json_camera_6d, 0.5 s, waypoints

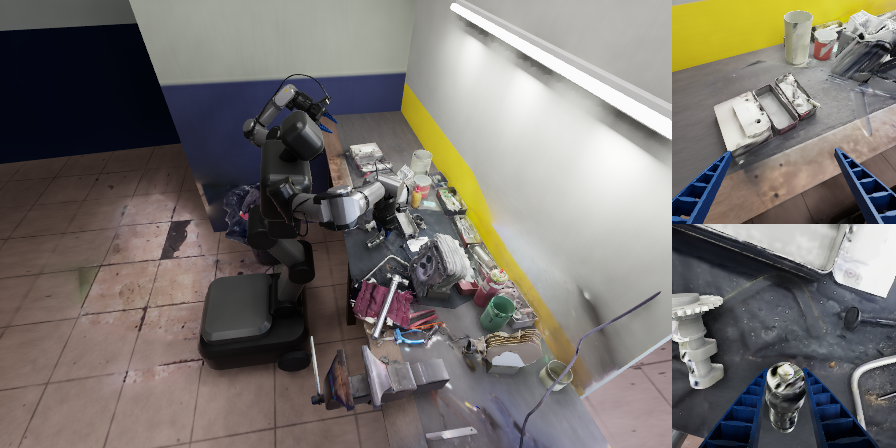R 199 46 1407, 8 67 73, 52 60 -61, 34. L -18 -508 1727, 81 53 25, -24 69 -69, 101. Camera 1060, 0 -72 -70
{"right": {"position": [0.199, 0.046, 1.407], "rotation": [0.849, -0.434, 0.302, 0.522, 0.597, -0.609], "gripper": 0.034}, "left": {"position": [-0.018, -0.508, 1.727], "rotation": [0.532, -0.501, -0.683, -0.236, 0.687, -0.687], "gripper": 0.101}}

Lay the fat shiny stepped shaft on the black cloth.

{"right": {"position": [0.202, 0.054, 1.415], "rotation": [0.850, -0.420, 0.318, 0.523, 0.595, -0.611], "gripper": 0.000}, "left": {"position": [-0.018, -0.508, 1.727], "rotation": [0.532, -0.501, -0.683, -0.236, 0.687, -0.687], "gripper": 0.101}}
